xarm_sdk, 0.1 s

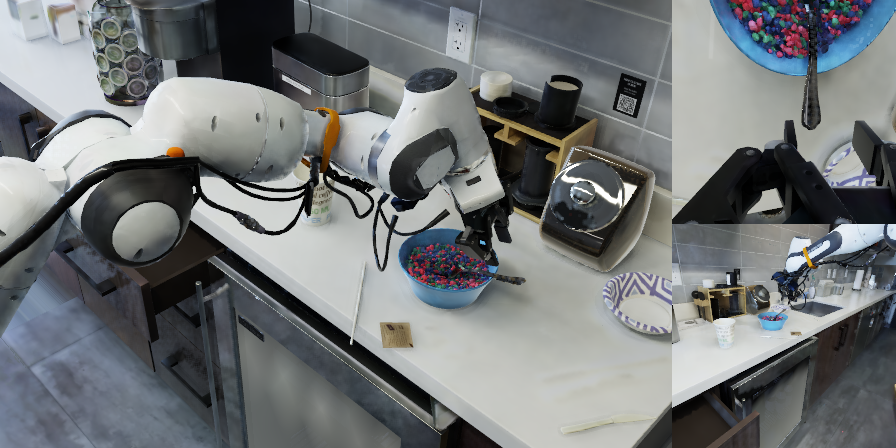R 733 -401 146, 30 -28 -91, 95 -5 32, 46. Camera -214 -676 884, 69 42 -59, 52 -85 0
arm.set_servo_cartesian([732.6, -401.1, 145.7, 160.6, 14.4, 81.8])
arm.set_gripper_position(447)

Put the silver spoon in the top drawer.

arm.set_servo_cartesian([744.7, -414.5, 123.4, 161.7, 14.2, 80.6])
arm.set_gripper_position(445)
